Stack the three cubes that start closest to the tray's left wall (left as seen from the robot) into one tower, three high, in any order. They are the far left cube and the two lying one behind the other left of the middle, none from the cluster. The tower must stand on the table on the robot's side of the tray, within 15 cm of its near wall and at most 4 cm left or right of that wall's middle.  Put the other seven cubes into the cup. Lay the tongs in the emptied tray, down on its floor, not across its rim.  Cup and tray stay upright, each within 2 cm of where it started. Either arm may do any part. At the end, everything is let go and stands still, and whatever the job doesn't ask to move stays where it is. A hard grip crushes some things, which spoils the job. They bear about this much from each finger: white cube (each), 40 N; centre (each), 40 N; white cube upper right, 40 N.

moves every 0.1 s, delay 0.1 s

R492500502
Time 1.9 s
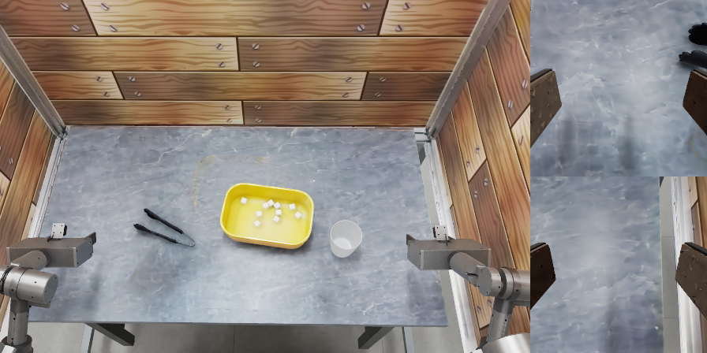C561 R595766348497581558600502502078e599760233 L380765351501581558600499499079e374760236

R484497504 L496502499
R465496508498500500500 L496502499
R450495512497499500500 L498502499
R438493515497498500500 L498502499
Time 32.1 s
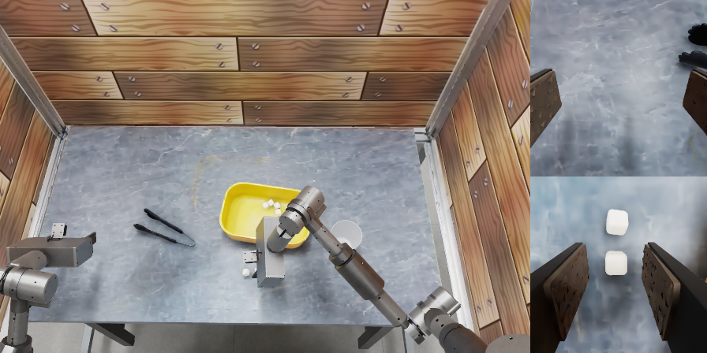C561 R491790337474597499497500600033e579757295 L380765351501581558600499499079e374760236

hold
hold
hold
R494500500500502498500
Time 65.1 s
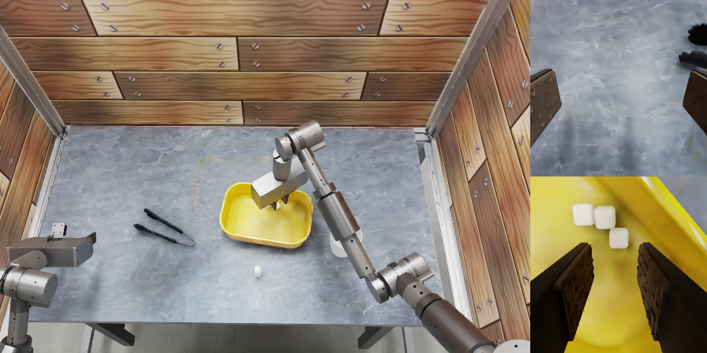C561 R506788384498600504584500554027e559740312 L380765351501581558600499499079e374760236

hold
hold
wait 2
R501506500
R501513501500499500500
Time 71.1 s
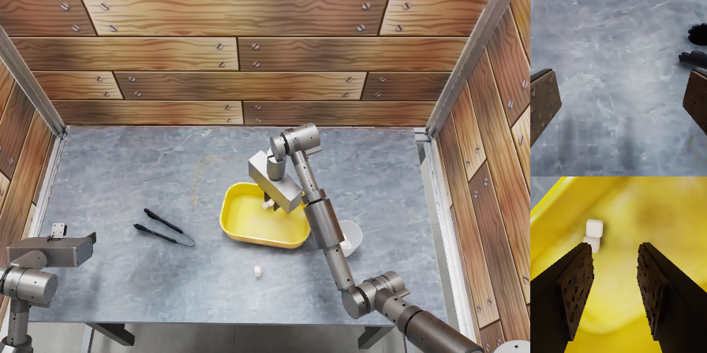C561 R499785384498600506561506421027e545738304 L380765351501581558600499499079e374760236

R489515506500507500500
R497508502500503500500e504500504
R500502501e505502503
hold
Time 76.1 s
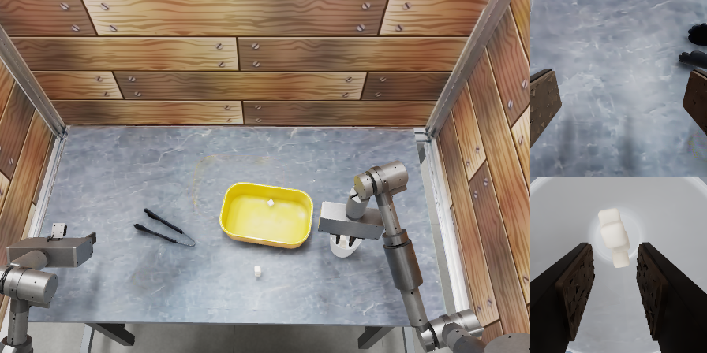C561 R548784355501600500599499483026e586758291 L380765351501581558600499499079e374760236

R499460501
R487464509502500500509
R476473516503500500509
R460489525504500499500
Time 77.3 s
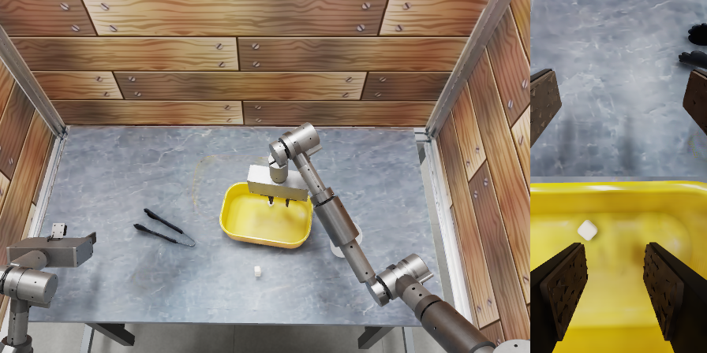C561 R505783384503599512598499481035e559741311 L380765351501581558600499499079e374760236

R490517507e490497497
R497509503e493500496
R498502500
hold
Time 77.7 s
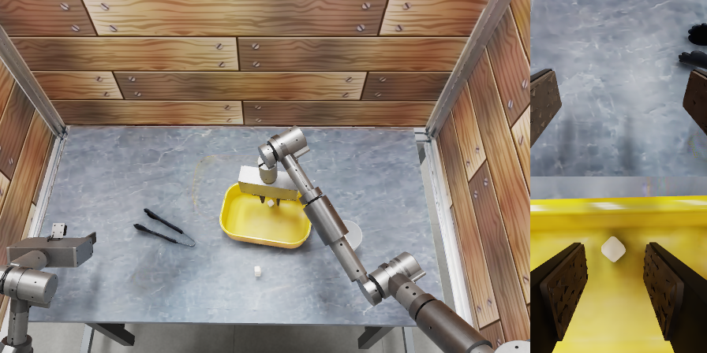C561 R501789387503599513598499481035e555739311 L380765351501581558600499499079e374760236

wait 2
R499506500501500499500
R499512499
R499515499
R500516500
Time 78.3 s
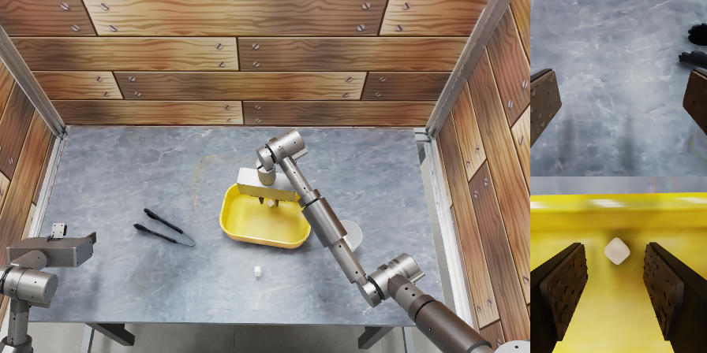C561 R500792387503599514598499482035e555739310 L380765351501581558600499499079e374760236

R500514501
R500512501
R500507501500501500495
R500502500500501500495
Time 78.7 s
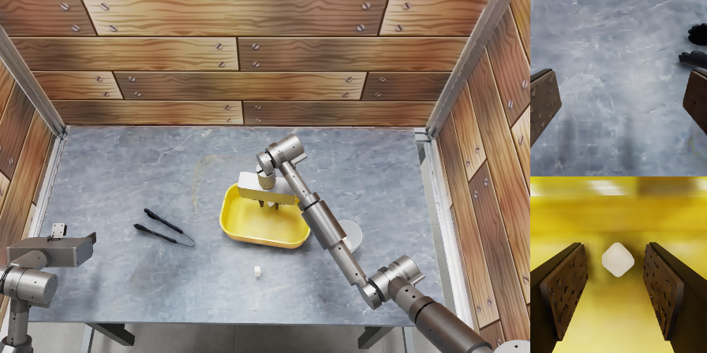C561 R500796388504599514598499481034e555740309 L380765351501581558600499499079e374760236

R500500500500500500492
R500500500500500500492
R500500500500500500492
R500500500500500500492
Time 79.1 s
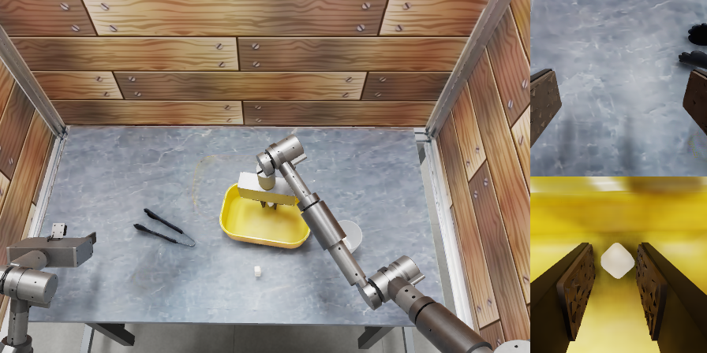C561 R500797388504599514598499481024e555740309 L380765351501581558600499499079e374760236

R500500500500500500493
R500500500500500500495
hold
hold
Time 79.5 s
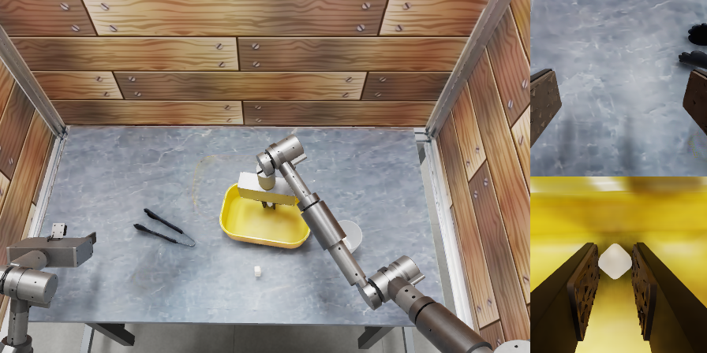C561 R500797388504599514598499481020e555740309 L380765351501581558600499499079e374760236

R500493499500500500506
R500487498
R503473494
R506461490499500501500
R522460481497499501500
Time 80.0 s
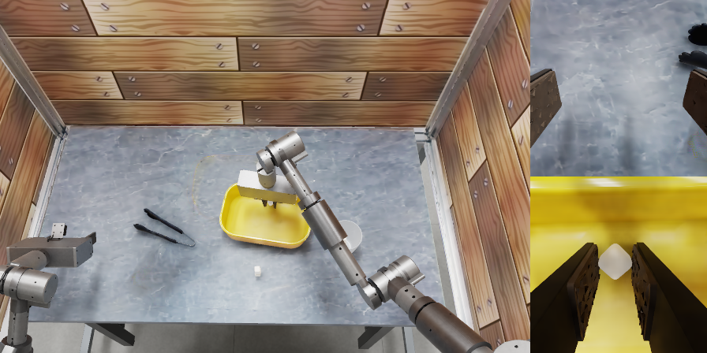C561 R501789385504599514598499481020e556741309 L380765351501581558600499499079e374760236

R537463474497499501500
R547472470496500500500
R550478470496500500500
R552483469496500501500
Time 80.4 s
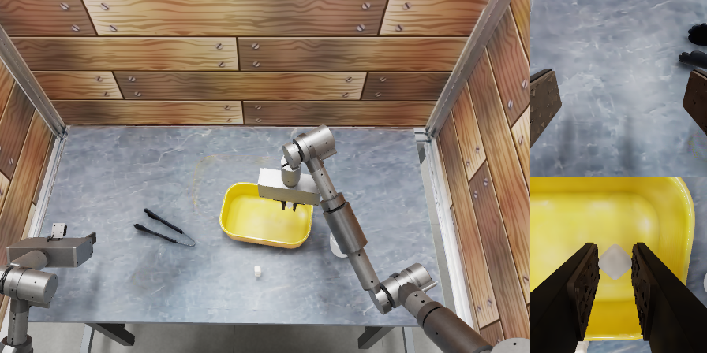C561 R515774374502600509598499482020e563745307 L380765351501581558600499499079e374760236

R553485468497499501500
R554492468496499500500
R554498469496500500500e527516480
R544510475497500501500e523516476
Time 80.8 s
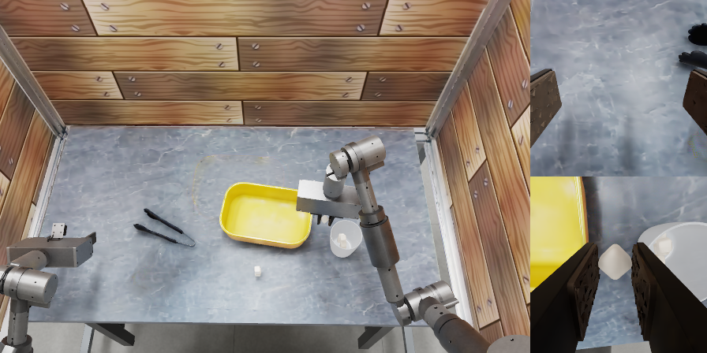C561 R537769361501600504599499484020e574752301 L380765351501581558600499499079e374760236

R533521480497500501500
R517531489
R506537496
R502530499
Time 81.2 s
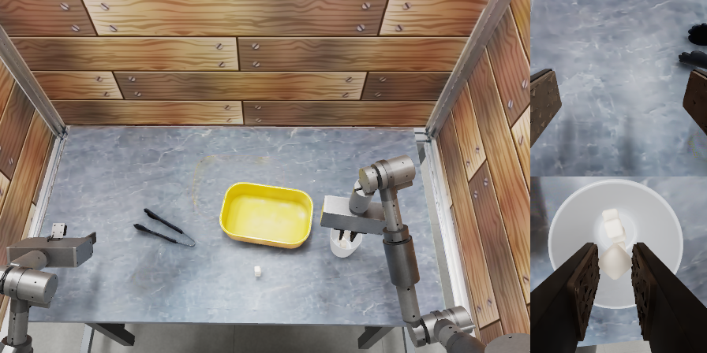C561 R549778354500600501599500483020e582757292 L380765351501581558600499499079e374760236

R501520499
R500509499499500500514
R500503499499500500508
hold
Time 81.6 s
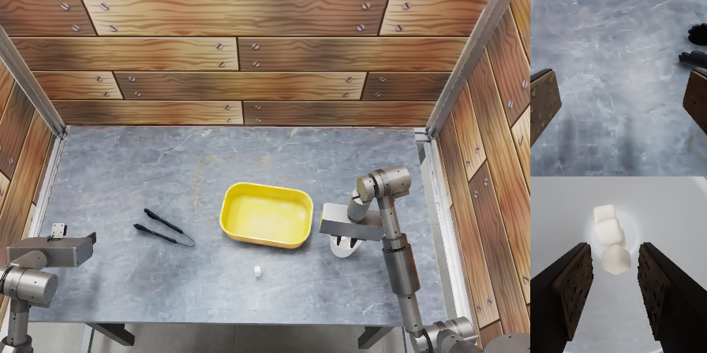C561 R549785354500600500599500483029e583759287 L380765351501581558600499499079e374760236

hold
hold
hold
R500494500 L508501503499504501491
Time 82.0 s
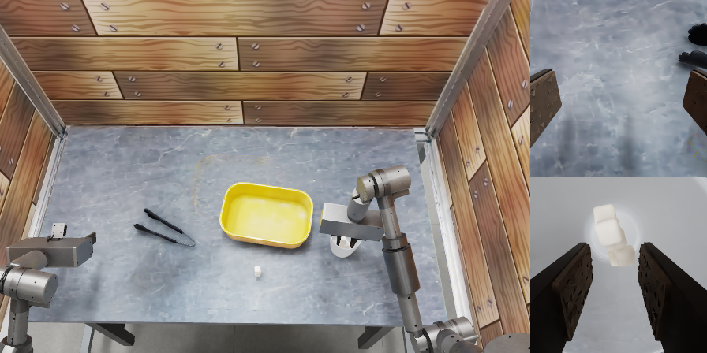C561 R549785354500600500599500483028e583759287 L380765351501581558600499499079e373760237

R500487500 L515503505498508502491
R500474500 L532505512496521507500
R500463500 L545508517494533511500
R503454493 L546507518492541513500
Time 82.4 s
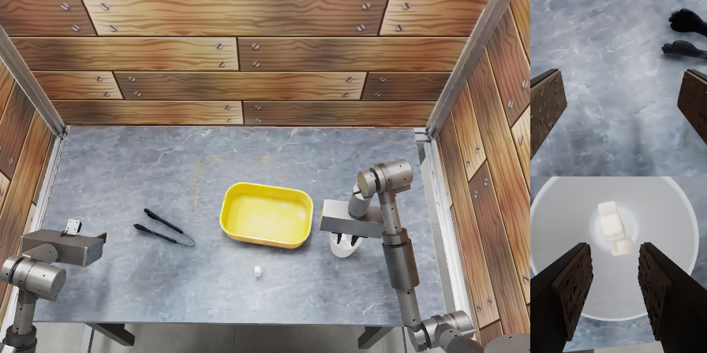C561 R549778353500600499599499484028e582758291 L389767353508584553597506477071e369761245

R506448485 L542506517491544514500
R510459474 L542506518492546514500
R513471467 L543507519491547515500
R512494471 L539508517491547515500
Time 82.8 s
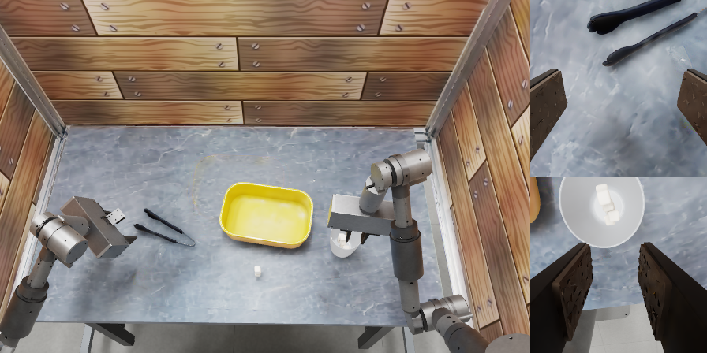C561 R552759345500600499599500485028e581755297 L408772359518593532559516421071e359758274

R509511479 L535508516491547515500
R505517489 L532512513491547515500
R502516496 L530514513491548515500
R501509499 L520515509493537512500
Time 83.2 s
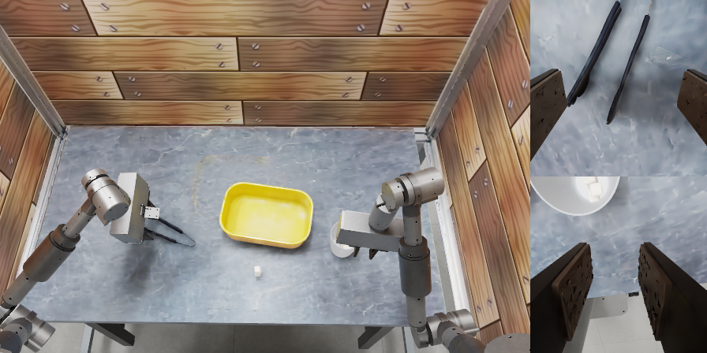C561 R555762338500600500599500484028e584758291 L423778364510599508488509401071e360748301

R500503499 L511514506495525508500
L504508503497513504500
L501501501499503501500
hold
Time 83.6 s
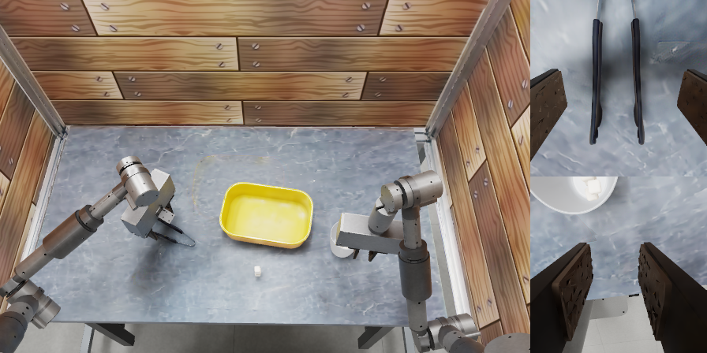C561 R555764338500600499599500484028e584758290 L427783366500600500457500410071e363743312

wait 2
L499508501
L498516502500499500500
L497525502500497501500
L497532502500497501500
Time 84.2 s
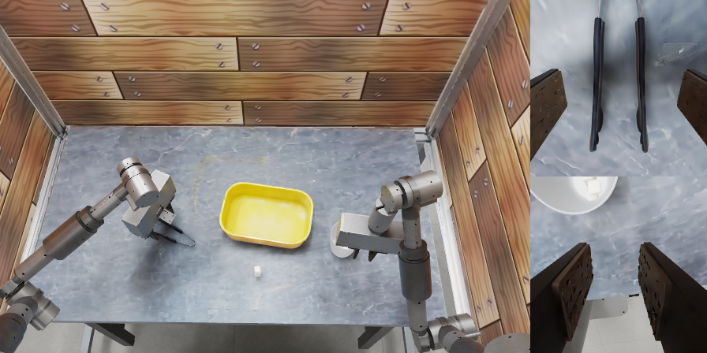C561 R555764338500600499599500484028e584758290 L426788367500600500459500409071e363744311

L498527500
L499520499
L500510500500500500471
L499503500500500500471
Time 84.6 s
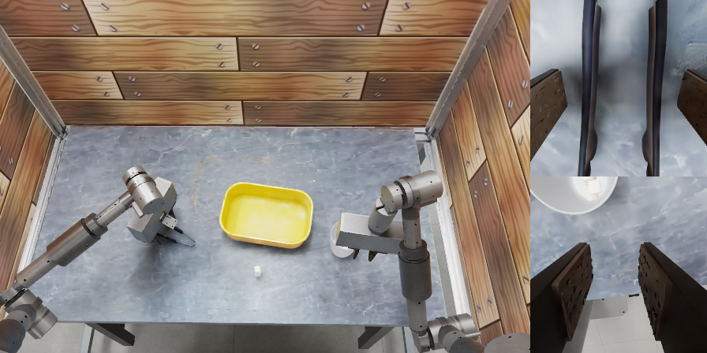C561 R555764338500600499599500484028e584758290 L426796367500600500460500408063e362745308

L500500500500500500461
L500500500500500500470
L500500500500500500487
L500500500500500500495
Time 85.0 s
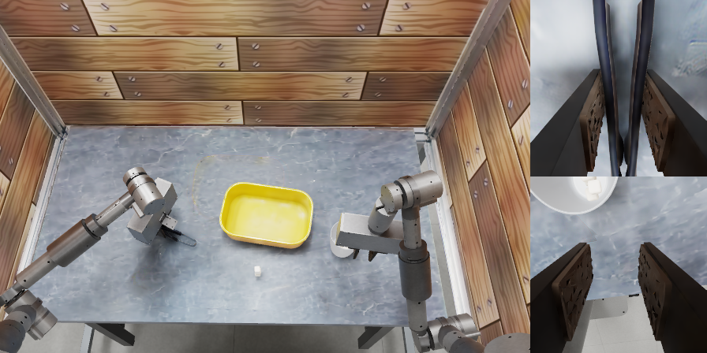C561 R555764338500600499599500484028e584758290 L426796367500600500460500408021e362745308

L500500500500500500495
L500500500500500500495
L500494500500500500506
L500487500
L501472500
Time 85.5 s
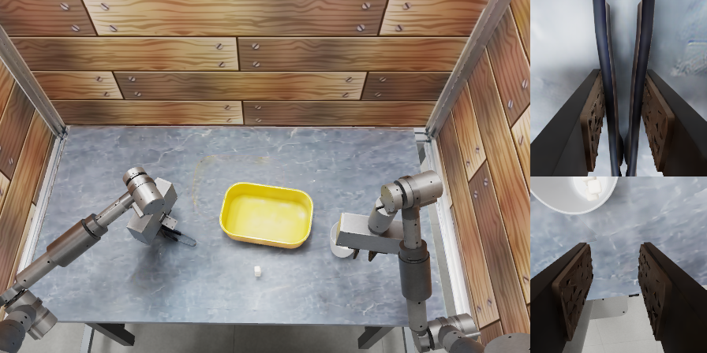C561 R555764338500600499599500484028e584758290 L426794367500600500460500408021e363745309

L502460500500499500500
L518458503501497500500
L534462505501496499500
L551471507500496499500
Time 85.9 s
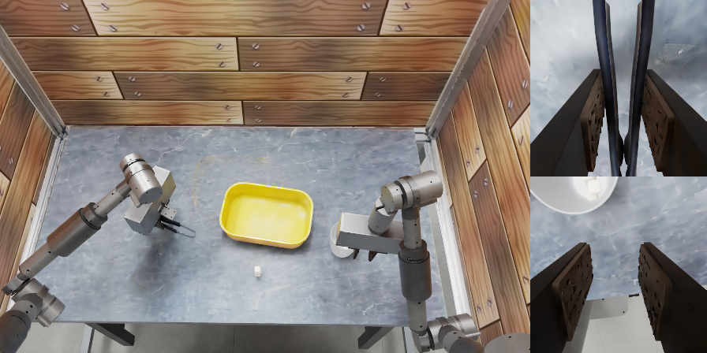C561 R555764338500600499599500484028e584758290 L430780368499600501463500407021e368742314

L561479508500496500500
L566486508500496500500
L566490508500496500500
L566493508501495500500
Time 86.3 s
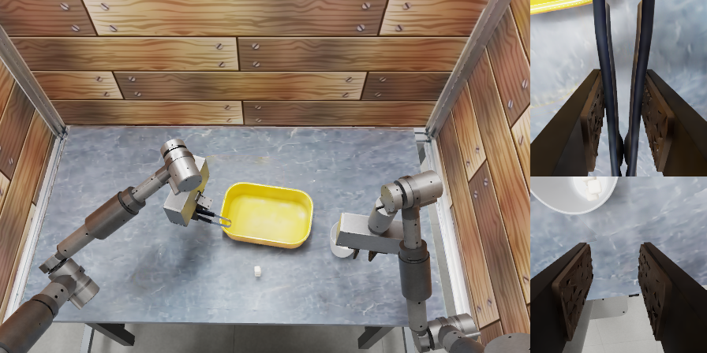C561 R555764338500600499599500484028e584758290 L454773370500600499470499405021e388737324

L566494508501495500500
L566498507500495500500
L566501507500495499500
L556513506500496499500
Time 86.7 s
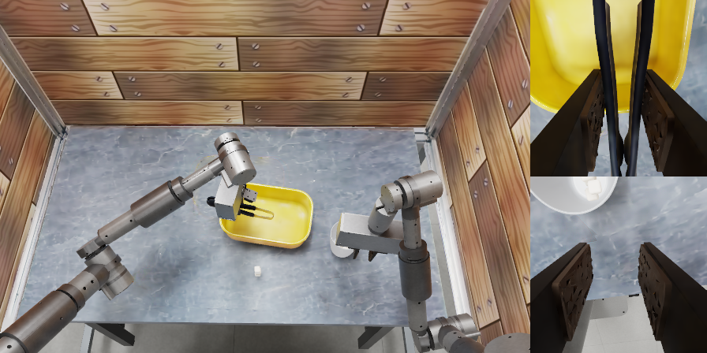C561 R555764338500600499599500484028e584758290 L481772373500600499478499402021e409729328

L547522505501497500500
L526529502
L511531500500499500500
L502533500
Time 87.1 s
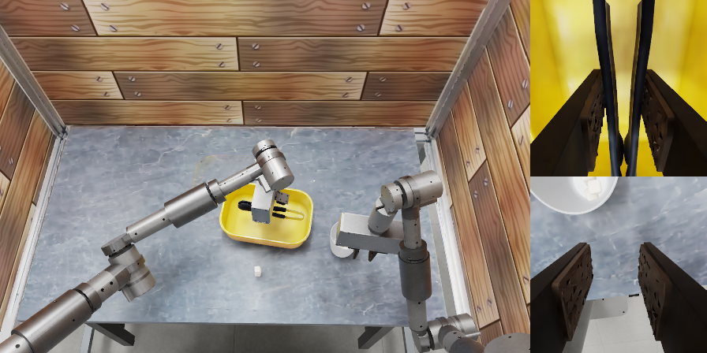C561 R555764338500600499599500484028e584758290 L498781375501600500482501402021e422724326

L500532499
L500525499
L500519499
L500510499500500500540e497498502
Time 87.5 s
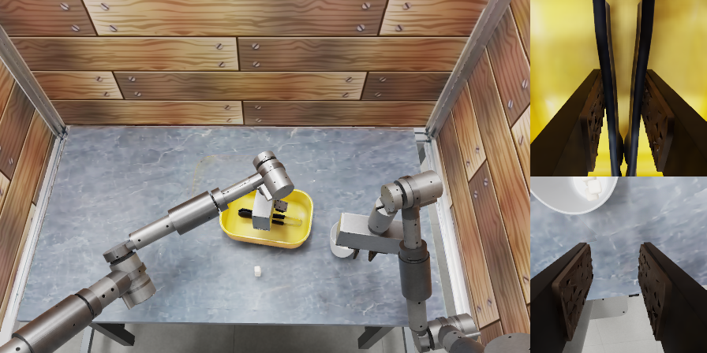C561 R555764338500600499599500484028e584758290 L497793375501600500483500401021e423727324

L500504500500500500540e496496505
L498501501500500500532
L499500500500500500511
hold
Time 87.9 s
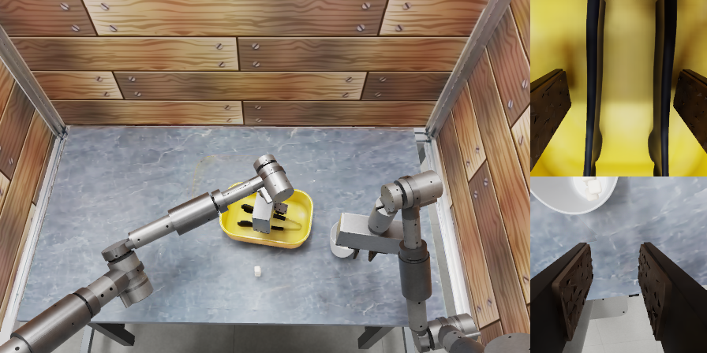C561 R555764338500600499599500484028e584758290 L497795375500600500482500402069e422726325

hold
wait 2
L500494500
L500488500
L497474499
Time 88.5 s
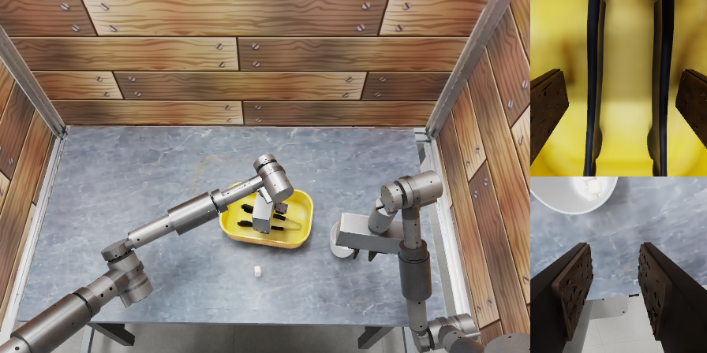C561 R555764338500600499599500484028e584758290 L497793375500600500482500402069e421726326

L495462499
L484454496
L475450493
L472457492
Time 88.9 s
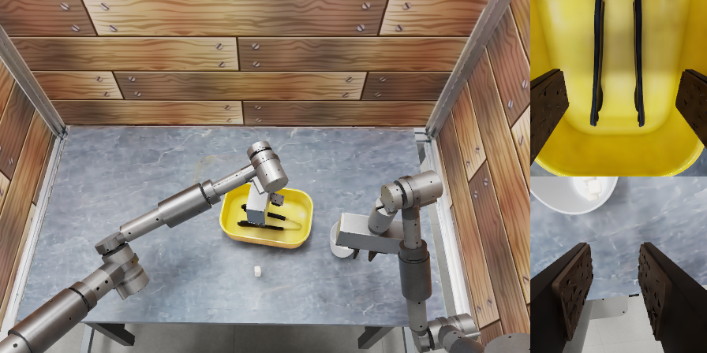C561 R555764338500600499599500484028e584758290 L491774373500600501482501402069e417725328

L472465492
L480478494
L487487497
L494494498
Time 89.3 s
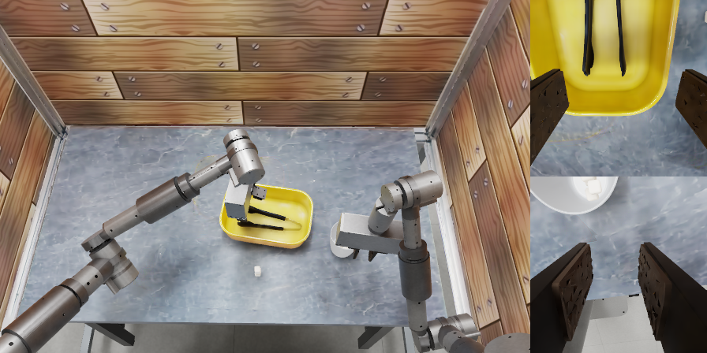C561 R555764338500600499599500484028e584758290 L483764371500600501482501402069e411725330

L498498500
hold
hold
hold
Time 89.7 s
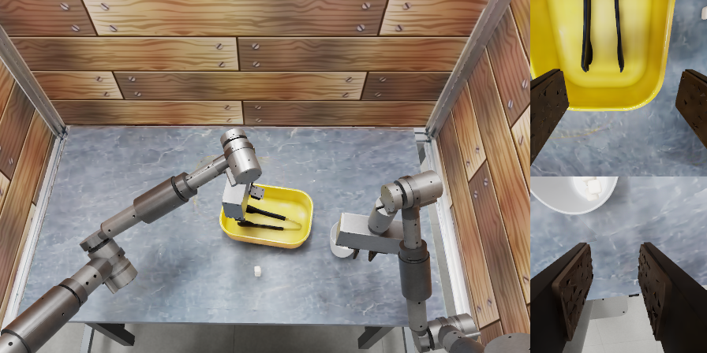C561 R555764338500600499599500484028e584758290 L483763370500600501482501402069e410725330

hold
hold
hold
hold
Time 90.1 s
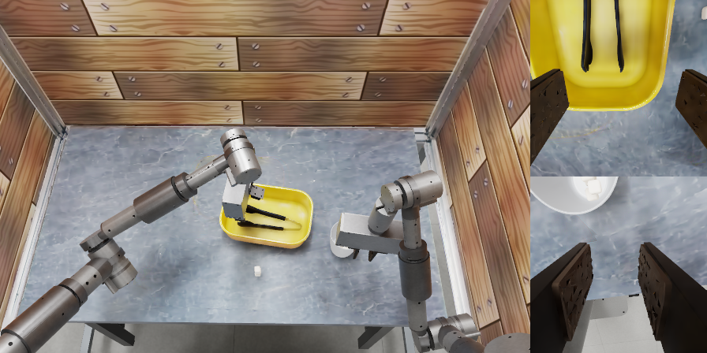C561 R555764338500600499599500484028e584758290 L483763370500600501482501402069e410725330

hold
hold
hold
hold
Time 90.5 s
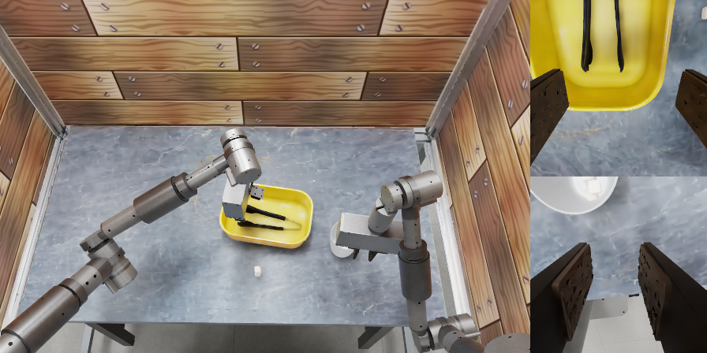C561 R555764338500600499599500484028e584758290 L482763370500600501482501402069e410725330

hold
hold
hold
hold
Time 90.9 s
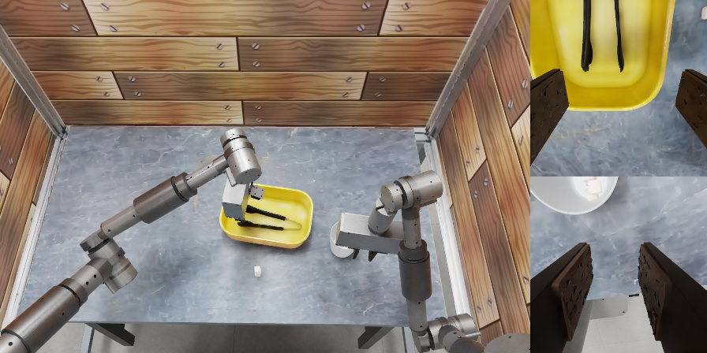C561 R555764338500600499599500484028e584758290 L482763370500600501482501402069e410725330

done
